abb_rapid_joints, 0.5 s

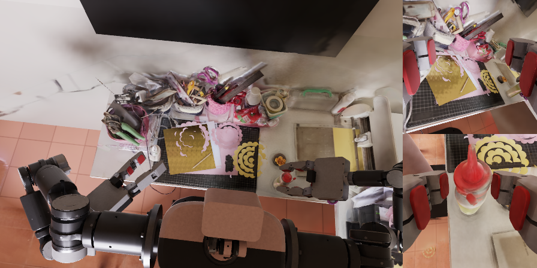R joints -86 52 -85 119 -101 100 -56, 267 -258 107, 8 61 -79, 99 -13 0, 70. L joints -123 -47 77 115 -86 109 -154, 258 252 230, 79 -56 -24, -36 -75 55, 106. Camera 6 58 1296, 33 2 -94, 11 -99 1
T_ROB_R: MoveAbsJ [-86.4,51.9,-85.3,118.9,-101.0,99.6,-56.4], vmax, fine, tool0;
T_ROB_R: g_MoveTo 69.6;
T_ROB_L: MoveAbsJ [-123.4,-47.3,76.9,115.2,-86.4,109.4,-154.1], vmax, fine, tool0;
T_ROB_L: g_MoveTo 106.0;

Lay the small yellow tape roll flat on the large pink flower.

T_ROB_R: MoveAbsJ [-84.7,48.4,-80.8,117.1,-95.8,103.0,-57.2], vmax, fine, tool0;
T_ROB_R: g_MoveTo 67.1;
T_ROB_L: MoveAbsJ [-123.7,-47.2,77.0,115.1,-86.4,109.5,-154.2], vmax, fine, tool0;
